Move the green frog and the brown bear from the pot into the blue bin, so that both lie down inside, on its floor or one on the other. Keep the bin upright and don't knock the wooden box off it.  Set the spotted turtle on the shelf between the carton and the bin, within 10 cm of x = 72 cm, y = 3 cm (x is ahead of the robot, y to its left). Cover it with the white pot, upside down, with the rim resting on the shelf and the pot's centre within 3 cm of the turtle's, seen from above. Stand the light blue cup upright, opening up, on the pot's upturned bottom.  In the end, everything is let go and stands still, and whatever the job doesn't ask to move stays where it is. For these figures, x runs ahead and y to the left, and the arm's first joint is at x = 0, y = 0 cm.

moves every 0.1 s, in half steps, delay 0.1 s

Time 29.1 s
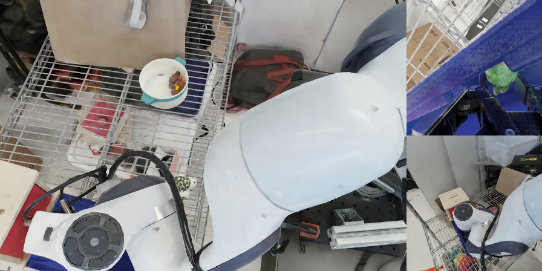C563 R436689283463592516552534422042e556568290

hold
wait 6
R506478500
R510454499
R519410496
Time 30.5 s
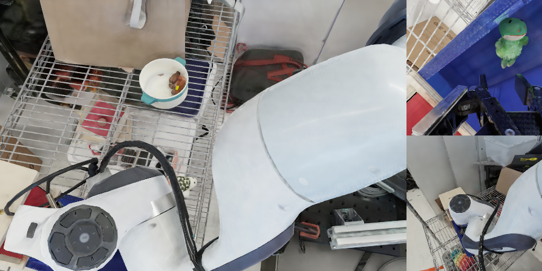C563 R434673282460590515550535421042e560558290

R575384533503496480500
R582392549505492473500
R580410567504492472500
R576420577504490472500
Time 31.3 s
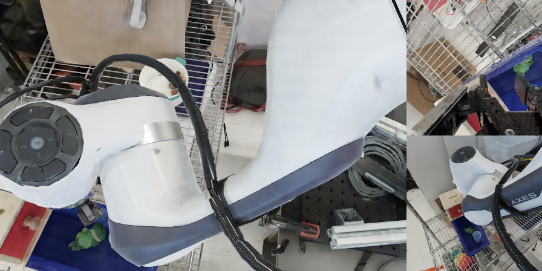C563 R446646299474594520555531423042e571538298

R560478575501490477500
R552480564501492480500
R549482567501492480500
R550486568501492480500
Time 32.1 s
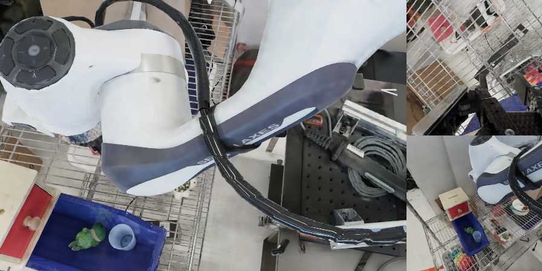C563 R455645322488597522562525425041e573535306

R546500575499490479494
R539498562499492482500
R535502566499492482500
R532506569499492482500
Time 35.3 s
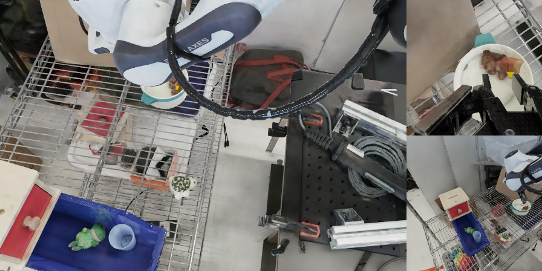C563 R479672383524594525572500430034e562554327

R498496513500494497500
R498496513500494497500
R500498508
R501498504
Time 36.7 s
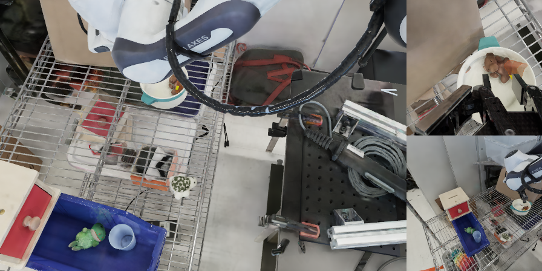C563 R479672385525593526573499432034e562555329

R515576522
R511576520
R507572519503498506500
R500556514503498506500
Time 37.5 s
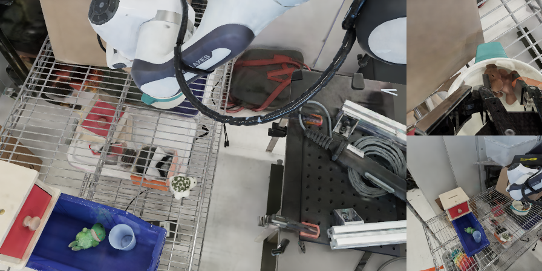C563 R484688388527593525574497433034e560562332

R489518505503500506500
R489514505501500507500
R490512507501500507500
R490508507501500507466
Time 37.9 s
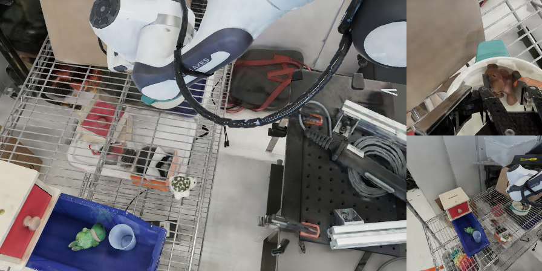C563 R484690388527593526574497433034e559564332

R491508505503500506466
R490508504503500506468
R493508504503500506478
R496508501501502504487
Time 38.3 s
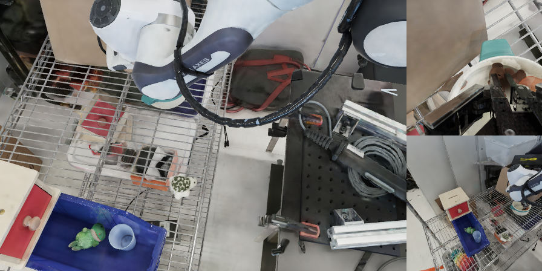C563 R483690388526593526574498433013e559564332

R497508503501502504487
R499508501500502503487
R500508500
R503508500
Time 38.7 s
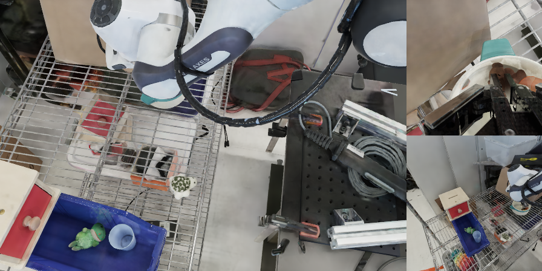C563 R483690389525593526574499433013e559564332

R504508499
R504508499
R502502496
R500494494
R496480490
R492466486
R486444480
R484424474
R484406468
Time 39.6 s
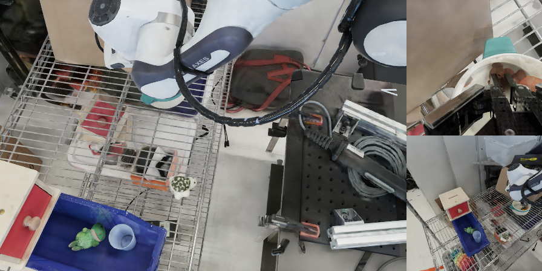C563 R481689389523594526575500433013e560563332

R488396464
R500414467500504494490
R508438473499504493490
R515460481499504493490
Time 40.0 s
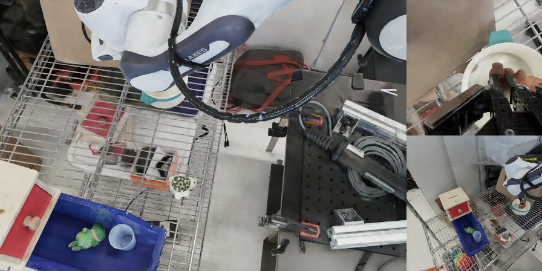C563 R477679386521594527575502434013e561559330

R519474485499504493490
R519478485497504494490
R519478485497504494490
R515478486499504496490
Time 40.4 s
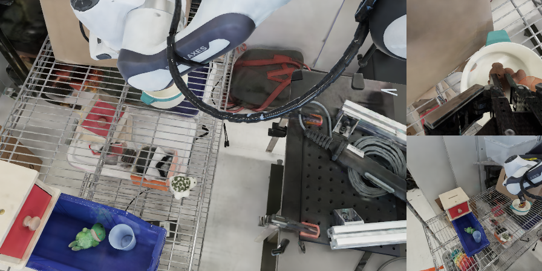C563 R477678386522594527575501434013e561558330

R510480488
R507486490
R506494492
R504500496
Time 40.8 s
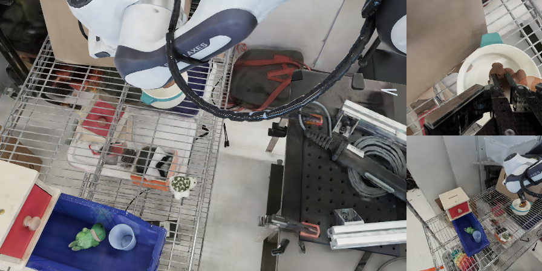C563 R478675384524593527574500433013e561556329

R504504499
R500504500
R497504503
R494502503
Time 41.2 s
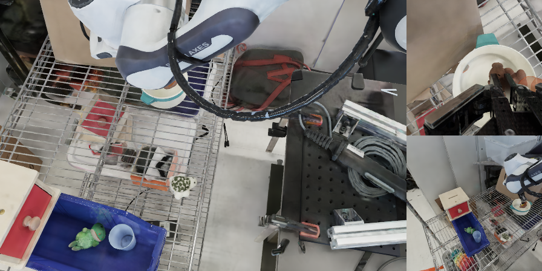C563 R479675384525593526574499432012e562556329

R494502503
R496500504
R496500504
R496502504
R496500504
R496500504
R496502504
R497502503
hold
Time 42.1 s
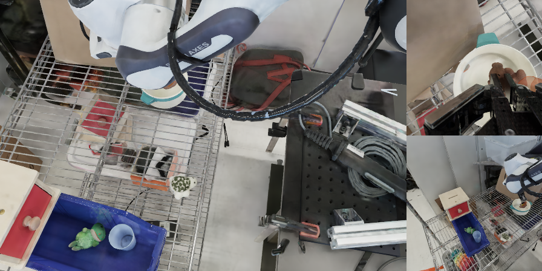C563 R479675384524593526574500432012e562555329

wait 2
R493484490
R487466477
R476442440497498503490
R469422406496498504490
R474422387493496504490
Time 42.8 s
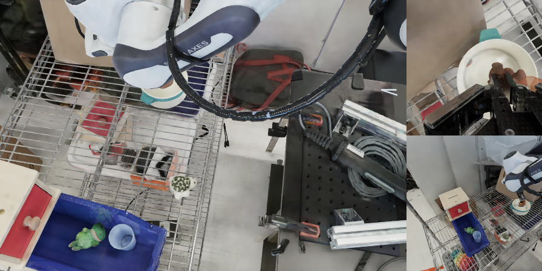C563 R476671381522594526574502433012e562554327

R485432385493498504490
R498444392493498504490
R511464424493500501490
R511470427493498501490
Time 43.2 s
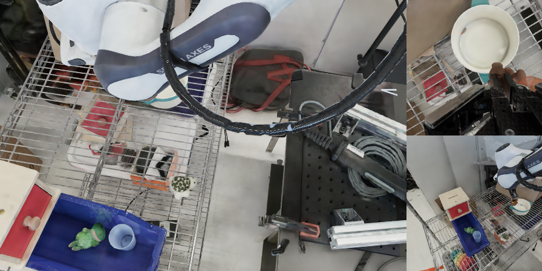C563 R469662366516596524576503435012e564548323

R507470422493498504490
R500468409491498505490
R501474425494498505490
R500474421494498505490
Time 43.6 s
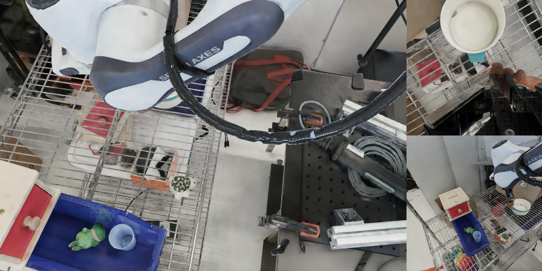C563 R468658355514597521577503436012e567544320

R497474418494496508490
R494474409494496508490
R497478426496498507490
R498478422496498507490
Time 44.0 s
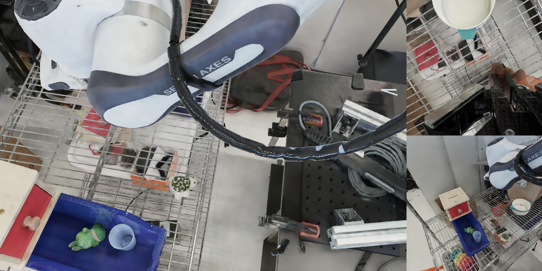C563 R465654342509598518578505437012e569541317

R495478419494498508490
R493476411493496510490
R498480428496498507490
R498480425496498507490
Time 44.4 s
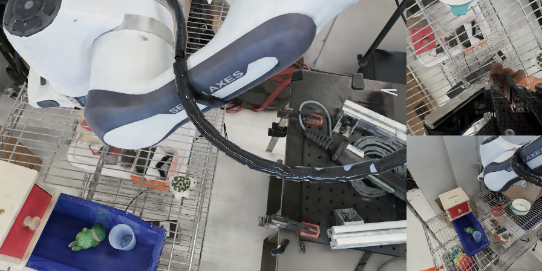C563 R463651332504599515579506438012e570539314

R497482421496498507490
R491482409494496508490
R495486428496496507490
R495486425496496507490
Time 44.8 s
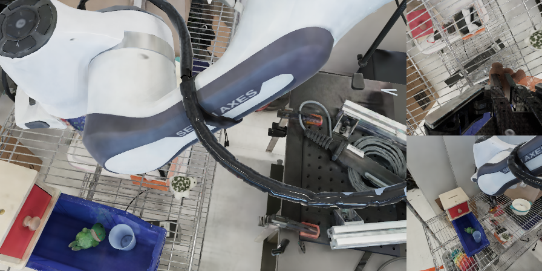C563 R460649319499599513580508440012e571537311

R495486422494498508490
R491486412493498510490
R495488428496498507490
R495490425496498507490
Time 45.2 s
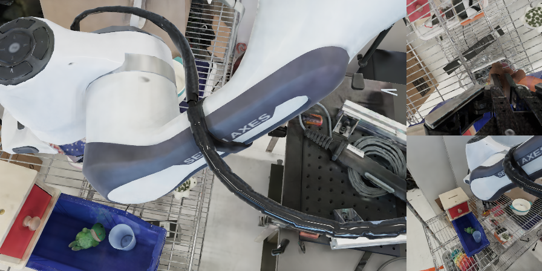C563 R457647309495599510580510441012e571536309

R494492421496496507490
R490494411494496508490
R494496429496498507490
R491500426496498507490
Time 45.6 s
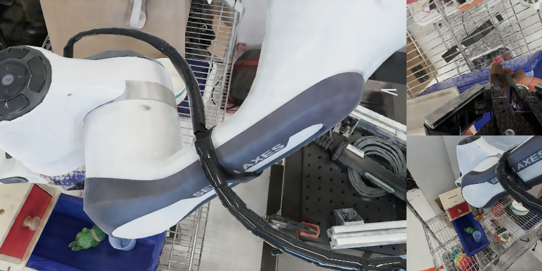C563 R455646298491599507581512442012e572536306

R488506423496498507490
R484510413496496507490
R488514429497498506490
R484536433
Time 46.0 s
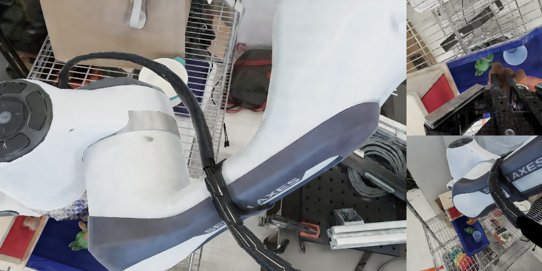C563 R453646286487599505581514443012e572536303

R478554439498500504490
R472568441
R469586458
R468598478
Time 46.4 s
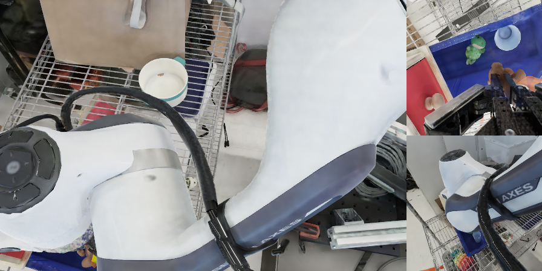C563 R453651277485599503581514443012e569539300

R468604495
R470582503
R470582506
R472584505
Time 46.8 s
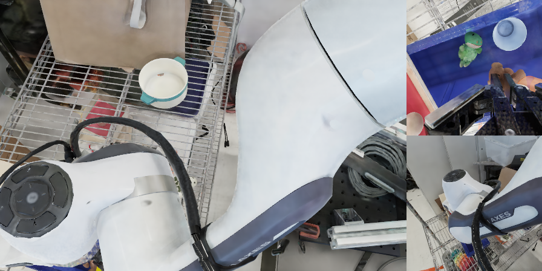C563 R451665275485599502581513443012e564547299

R472588505
R476572504
R476566504
R476558504
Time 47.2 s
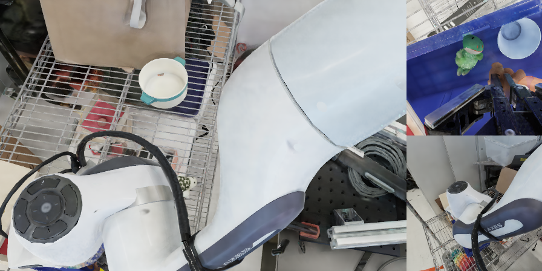C563 R450675275485599501581513442012e560553298

R477552502506498503490
R479548504506498503490
R483538502506498503490
R483532502506498500490
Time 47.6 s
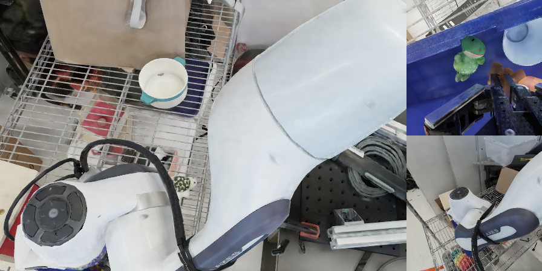C563 R448682275485599501581513443012e558558298

R484528504506498500490
R484528504506498500490
R487530504506498500490
R487532504506498500490
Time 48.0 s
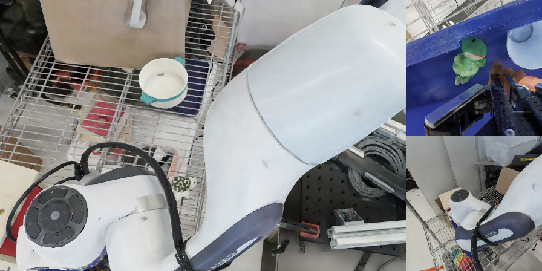C563 R447684275485599501581513442012e557561298

R487530504506498500490
R489524502507498502514
R490520504507498502513
R490514504507498502513
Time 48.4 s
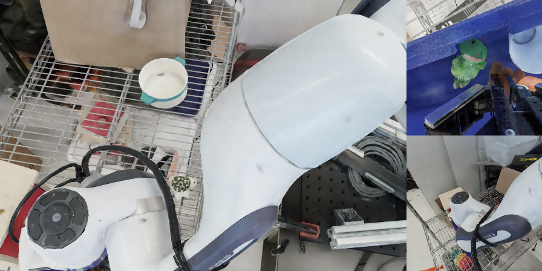C563 R447687275485599501581513442015e556563298

R490512504507498502505
R490512504504498502500
R493512501
R496510501
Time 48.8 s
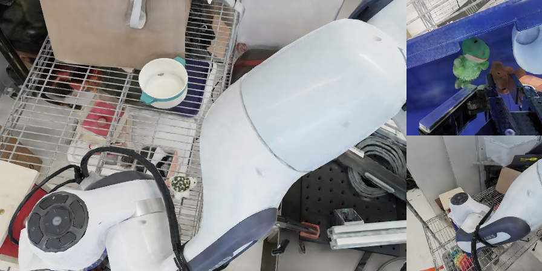C563 R446688276484599502581514443025e556564298

R496506501
R499500501
hold
R503496500
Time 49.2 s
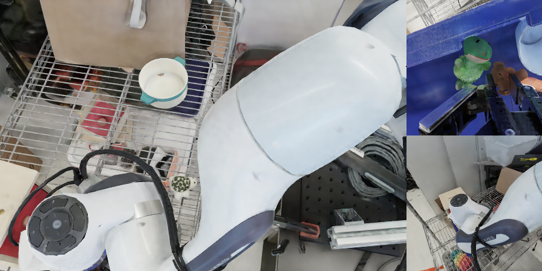C563 R446689276484599503581515443025e556565297

R503498500
R504498502
R504498502
R504498502
R504498502
R504498502
R504498502
R504498502
R504498502
R504498502
R504498502
R504498502
R504498502
R504498502
R504498502
R504498502
R504498499
R504498499
R504498499
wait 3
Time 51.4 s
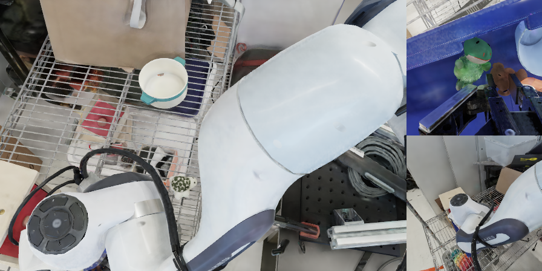C563 R446689276484599503581515443025e556565298

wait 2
R501480499
R503458497
R509418495
R514386495
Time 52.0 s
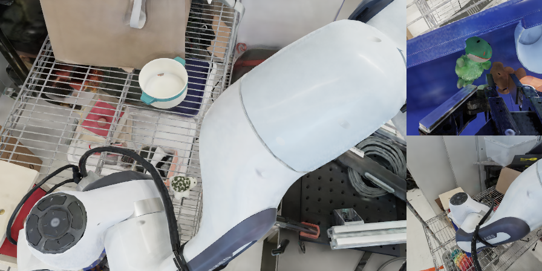C563 R446685276484599503581515443025e557561298

R520360492
R526350492
R544354506497504497500
R556362519496510496500
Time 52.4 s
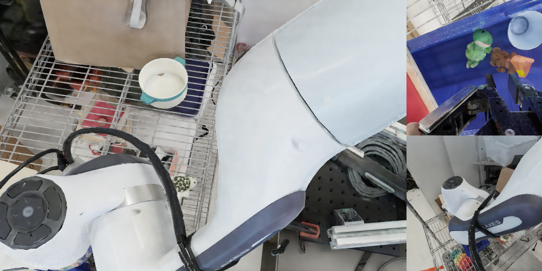C563 R447666275484599504581516444025e562551298

R570402539495516494500
R578438553493520493500
R580466559493522493500
R580494562493522493540
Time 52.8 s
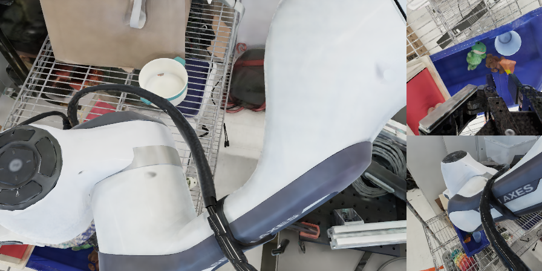C563 R455651281487599504577513438025e571538301

R576506560492522494540
R572514559493522496540
R563522558493522498540
R556526557493522501534
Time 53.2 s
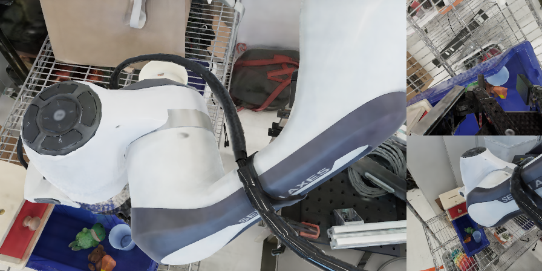C563 R468652292494600504571507430050e576531305

R552530558493522501525
R546536558494522503516
R542542556494524503507
R538544555494524503500
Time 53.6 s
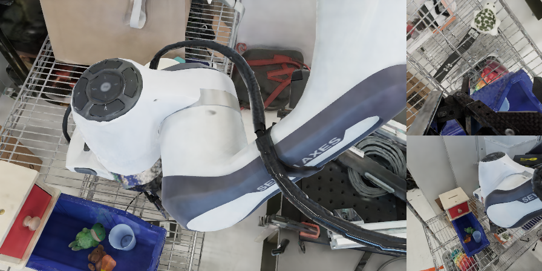C563 R479658301498600503564503423080e579528308

R534552551494524503500
R527554549496522504500
R520554544496522504500
R505542531497516506500
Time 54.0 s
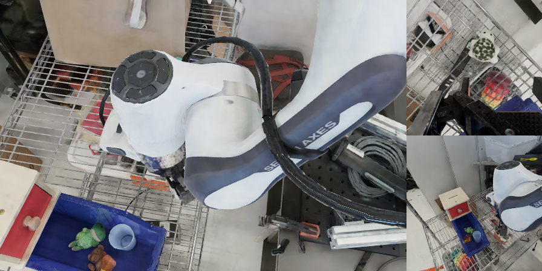C563 R489667311502600501554500416081e580528311

R492542521497512506500
R483544514498510507500
R477546511498508507500
R474544511498508507500
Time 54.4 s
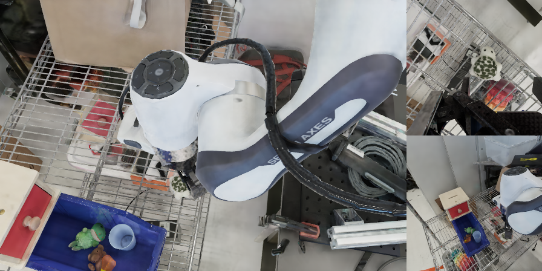C563 R493672313503600501550499414081e579529312

R471540508498506507500
R469534508498506507500
R469530508497506508500
R467526509497506508500
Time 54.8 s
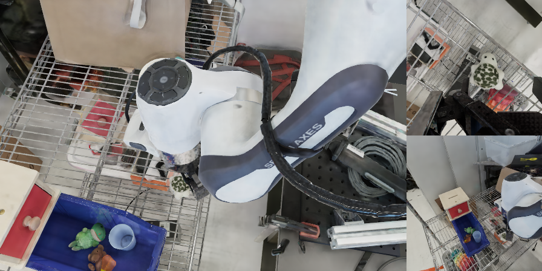C563 R494677314504600501549499413081e577531312

R467526509498504510500
R469526508500504508500
R467520506500502508500
R466516505500502508500
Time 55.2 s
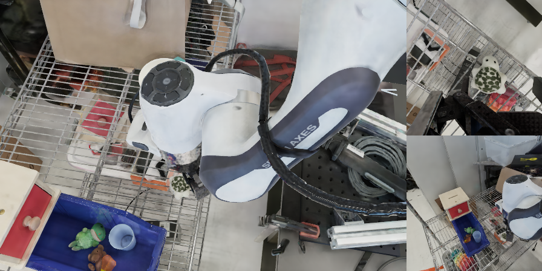C563 R494679315504600500547499412081e576532313

R465512503500502508500
R465510503500502508500
R465508503500502508500
R465508503500502508500
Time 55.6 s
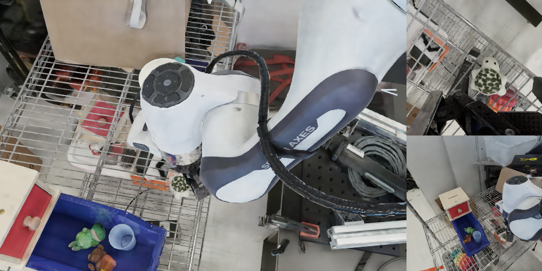C563 R494680315504600500547499412081e576532313

R470508503498502507500
R474508502
R482506501
R490504501
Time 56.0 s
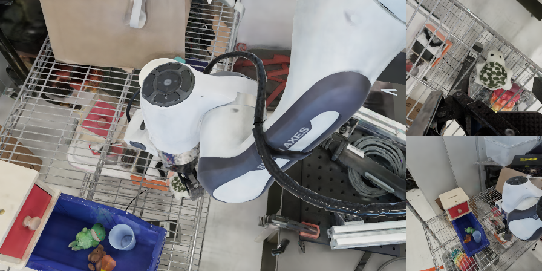C563 R491681316500600500546500411081e574533313

R496500501
hold
R503496500
R504496502
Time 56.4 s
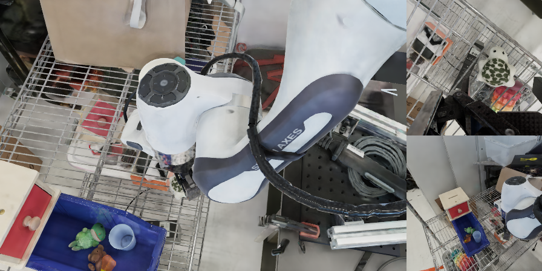C563 R490681316500600500546500411081e573534313

R506498500
R506498500
R504498499
R504498499
R504498499
R504498499
R504498499
R504498499
